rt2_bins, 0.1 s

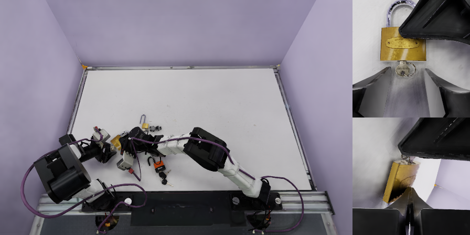R 273 282 28, 14 85 -52, 8 51 86, 0. L 238 323 24, 60 -61 -53, -70 -71 3, 47. Camera -156 7 953, 51 1 -86, 0 -100 -2

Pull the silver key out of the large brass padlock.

0 128 128 128 128 128 128 255 128 128 129 128 128 128 122
